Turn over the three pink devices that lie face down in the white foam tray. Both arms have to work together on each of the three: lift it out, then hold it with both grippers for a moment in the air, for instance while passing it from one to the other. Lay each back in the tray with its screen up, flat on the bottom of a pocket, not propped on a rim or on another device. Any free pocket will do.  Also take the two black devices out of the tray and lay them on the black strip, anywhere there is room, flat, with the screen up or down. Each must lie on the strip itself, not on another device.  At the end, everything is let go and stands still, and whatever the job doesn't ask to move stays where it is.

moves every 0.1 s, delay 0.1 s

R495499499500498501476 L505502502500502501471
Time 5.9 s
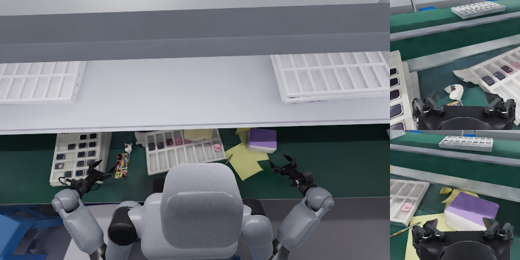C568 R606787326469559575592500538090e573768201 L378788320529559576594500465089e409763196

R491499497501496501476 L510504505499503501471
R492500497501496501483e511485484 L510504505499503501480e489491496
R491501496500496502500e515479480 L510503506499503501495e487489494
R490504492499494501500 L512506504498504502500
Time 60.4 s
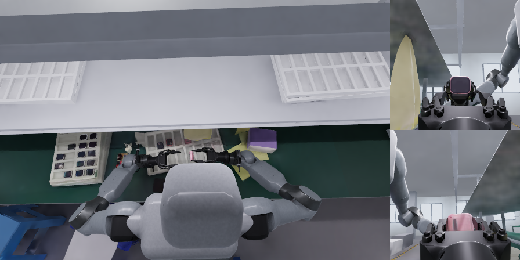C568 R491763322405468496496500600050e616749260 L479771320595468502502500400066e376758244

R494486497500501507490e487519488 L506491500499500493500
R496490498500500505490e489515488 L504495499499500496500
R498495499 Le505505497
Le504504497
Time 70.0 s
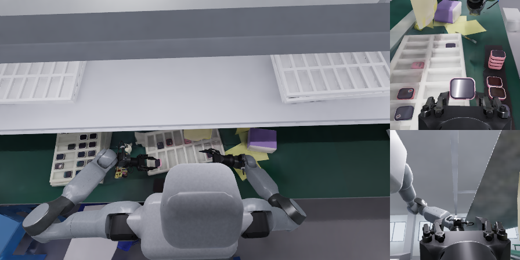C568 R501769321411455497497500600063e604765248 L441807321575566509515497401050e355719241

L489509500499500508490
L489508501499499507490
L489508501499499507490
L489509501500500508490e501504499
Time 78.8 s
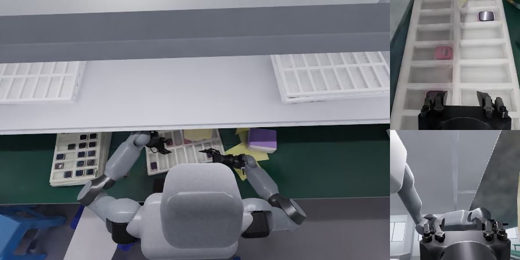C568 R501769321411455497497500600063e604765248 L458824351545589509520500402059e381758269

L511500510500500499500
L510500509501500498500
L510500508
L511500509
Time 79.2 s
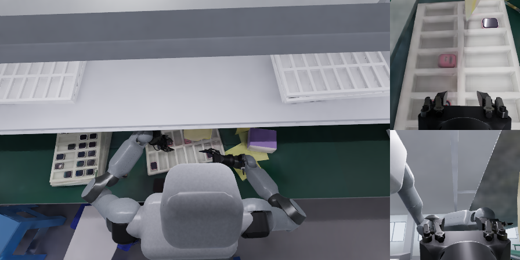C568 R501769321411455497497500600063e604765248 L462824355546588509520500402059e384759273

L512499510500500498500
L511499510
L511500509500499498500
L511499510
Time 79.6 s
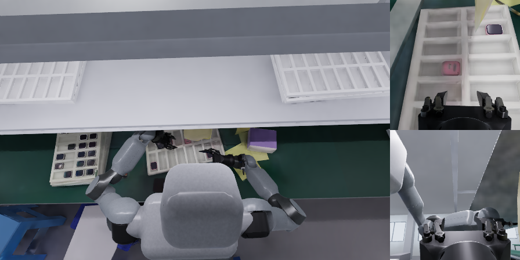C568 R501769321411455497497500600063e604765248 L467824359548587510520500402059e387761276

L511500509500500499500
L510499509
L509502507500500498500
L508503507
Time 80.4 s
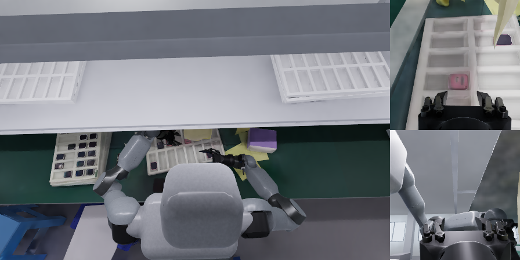C568 R501769321411455497497500600063e604765248 L474825365551585511520500402059e393763281

L506502505
L504502505
L504502504500500499500
L504502504
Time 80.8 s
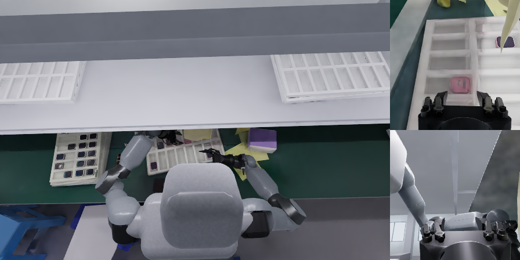C568 R501769321411455497497500600063e604765248 L476826366552585511520500402059e395764282

L504501504
L504500504
L503501503500500499500
L502503503
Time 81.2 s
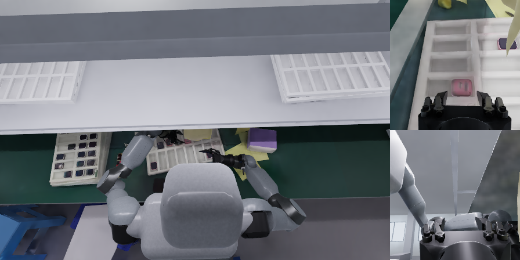C568 R501769321411455497497500600063e604765248 L478827368553584511520500402059e397764283

L502503503
L503503502500500499500
L504502503
L503503502
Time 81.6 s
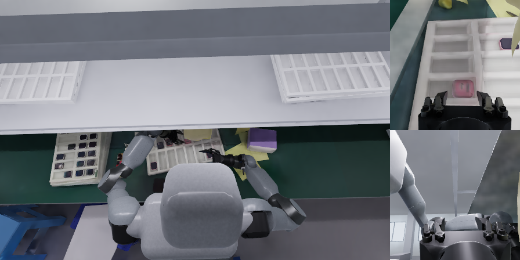C568 R501769321411455497497500600063e604765248 L479828369554584511520500402059e398765283

L503503502501500499500
L502502502e505505498
L502501500
hold
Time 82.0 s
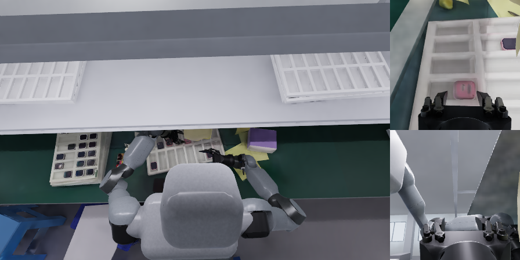C568 R501769321411455497497500600063e604765248 L480829369554583511520501402059e399766283

hold
hold
L505503501
L510506501
L508504501
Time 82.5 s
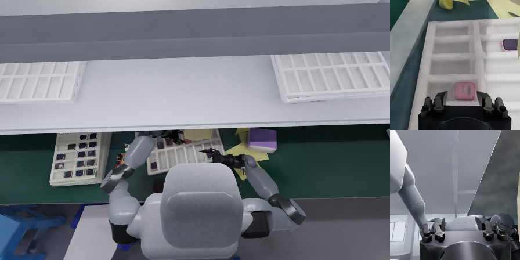C568 R501769321411455497497500600063e604765248 L481830370554583511520500402059e401766283

L507504501
L508505502
L510506501
L508506502
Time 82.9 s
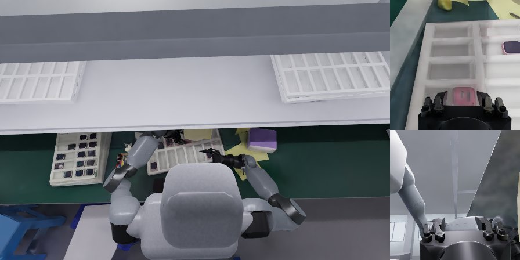C568 R501769321411455497497500600063e604765248 L484832370554583511520500402059e403767284

L506504502e510506499
L504505501e510506498
L503506500
L501505500
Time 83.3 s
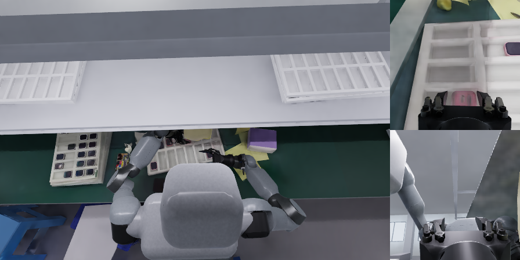C568 R501769321411455497497500600063e604765248 L487834370554583511520500402059e406769284

L501505501
L501506500
L500505500
L500504499
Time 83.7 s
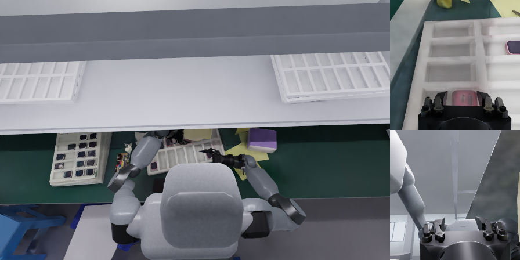C568 R501769321411455497497500600063e604765248 L487836371554583512520501402059e407769284

L500504499
L500503501e507504498
L499502502e508504499
L500501503
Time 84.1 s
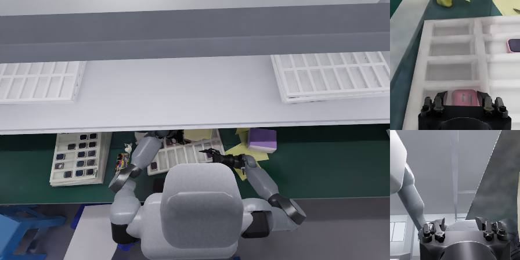C568 R501769321411455497497500600063e604765248 L487837371554583511520501402059e409770284

L499500504
L498499505
L498499506
L499499504
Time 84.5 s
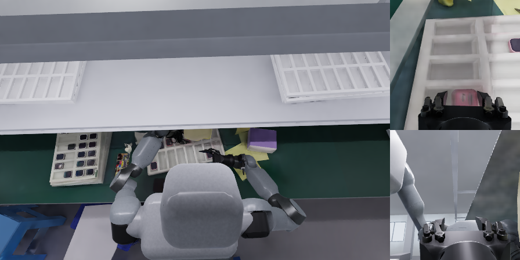C568 R501769321411455497497500600063e604765248 L486838372554583511520500402059e410770284

L500500500
L500501498
L499501496
L498501497
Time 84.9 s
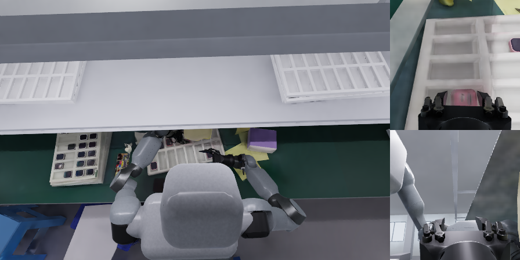C568 R501769321411455497497500600063e604765248 L486838372554583511520500402059e410770284

hold
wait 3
L500502501
L500504501
L500503500499500500479
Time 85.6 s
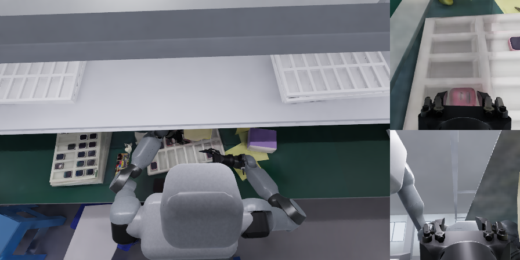C568 R501769321411455497497500600063e604765248 L486838372554583511520500402059e409770284

L501501500499500500479
L501499500500500500486
L502499500500500499489
L501499500500500499489
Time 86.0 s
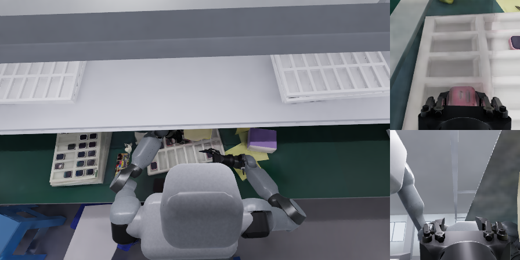C568 R501769321411455497497500600063e604765248 L486839372554583511520500402050e409770284

L501500500500500500489
L501496500
L501491500
L500486501
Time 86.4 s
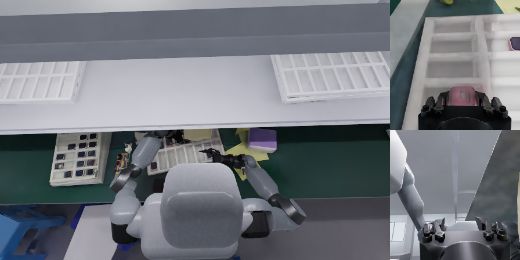C568 R501769321411455497497500600063e604765248 L486838371555583511520499402050e409770284

L499485501
L500484501
L500484502
L500483501
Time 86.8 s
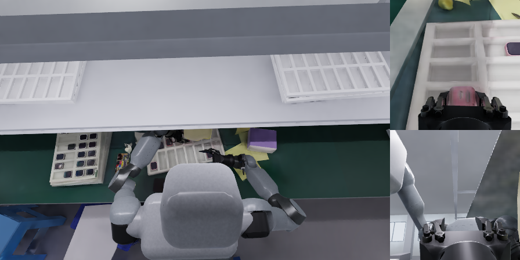C568 R501769321411455497497500600063e604765248 L486833371554583511520499402050e408770284

L499484498501500498490
L500484497
L499485496500500498490
L500489497
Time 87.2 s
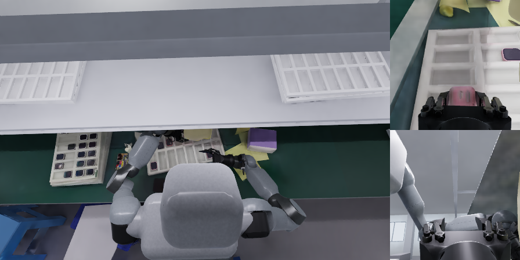C568 R501769321411455497497500600063e604765248 L486827370556582511520500402050e406769283

L499493494500501497490
L499493489500501495490
L498493487501500494490
L498492487501500494490
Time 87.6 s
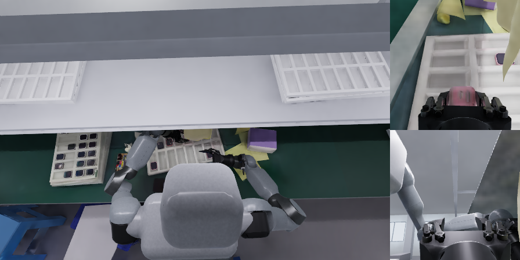C568 R501769321411455497497500600063e604765248 L486823367560579511519499402050e404769280

L499492487500501494490
L499494493500501496490
L499496492501501496490
L499495488501501494490
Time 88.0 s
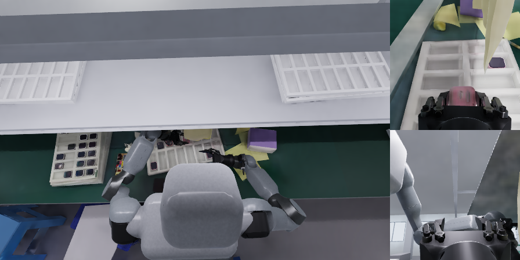C568 R501769321411455497497500600063e604765248 L486821363566574511518499402050e401771275

L498495486500500493490
L498494487500500493490
L498494487501500494490
L497495487501500494490e489499485
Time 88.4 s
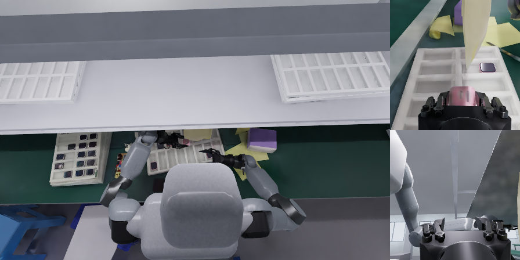C568 R501769321411455497497500600063e604765248 L485818358573568511517498402050e399772268

L498494486501501494490e489498486
L497495487501501494490
L499494487500501493490
L498495487500500494490
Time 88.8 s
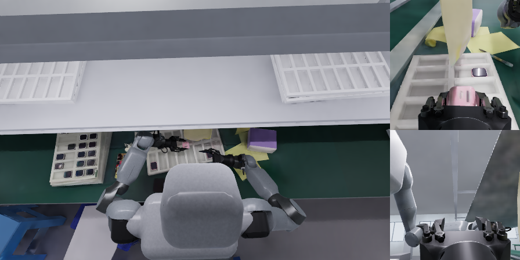C568 R501769321411455497497500600063e604765248 L485816352579560511516498401050e396772261

L498495486501500494490
L498495486501501494490
L498495487500501494490
L498494487500501494490
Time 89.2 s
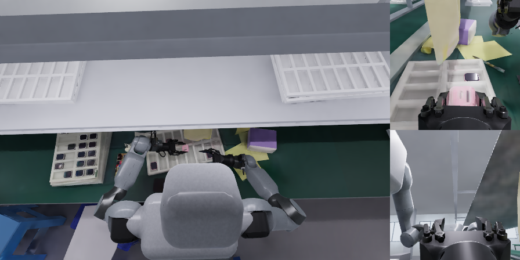C568 R501769321411455497497500600063e604765248 L485814347584553511515497401050e395772255

L498494486501500494490
L497494486501500493490
L498494486500501493490e493496487
L497495487500501494490e493496489
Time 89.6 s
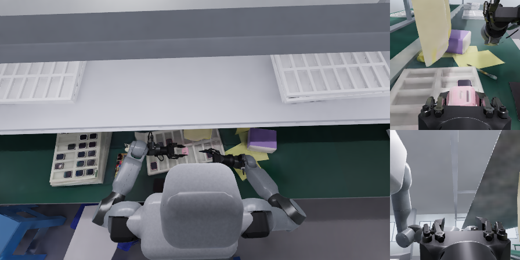C568 R501769321411455497497500600063e604765248 L485811341589544511514497401050e394772249

L498494489501501494490
L499492489501500493490
L499490490500500493490
L499490489500501493490
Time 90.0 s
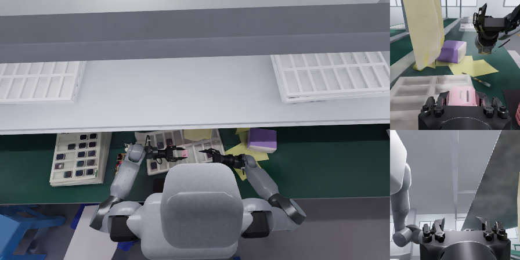C568 R501769321411455497497500600063e604765248 L484809337592536511513497401050e392771244

L499489490501501493490
L499493492500500495490
L500491494500500496490e493495497
L501487495501501494490e493495499
